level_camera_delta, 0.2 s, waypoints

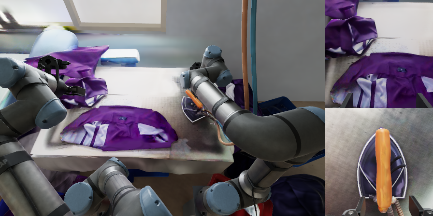R 243 803 652, 0 100 1, 87 0 48, 63. L -368 568 451, 1 88 48, 100 0 -2, 87. Camera 992, 2 83 56, 100 -2 0

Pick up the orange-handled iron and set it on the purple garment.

R496501504500499500501
